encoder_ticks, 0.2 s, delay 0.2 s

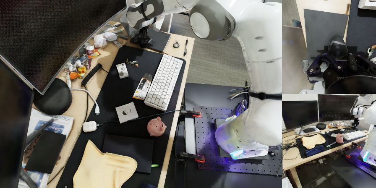R joints -45 45 -8 -92 7 137 -43, 429 -548 30, 0 0 -100, 24 97 0, 65. Camera 396 226 839, 3 -46 -89, -100 -6 0
1534,2558,1958,1007,2132,3607,1555,65

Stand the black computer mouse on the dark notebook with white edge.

1540,2493,1951,990,2124,3561,1560,26
